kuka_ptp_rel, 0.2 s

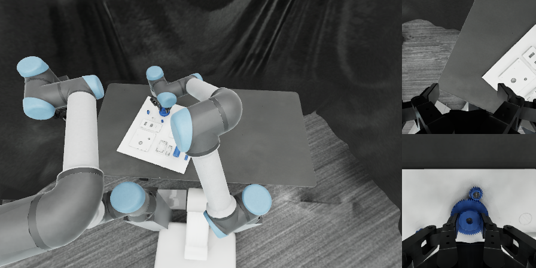R joints -152 -55 89 -124 -90 47, 523 186 40, -1 0 -100, -31 -95 0, 31. L joints -161 -104 112 -98 -90 -6, 321 501 274, 0 0 -100, 42 -91 0, 85. Camera -164 -27 1056, 46 0 -89, 2 -100 1

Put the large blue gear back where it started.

R: PTP_REL {A1 -0.45, A2 -1.91, A3 -0.53, A4 2.44, A5 0.00, A6 -0.45}
R: GRIP(0.0)
L: GRIP(84.6)
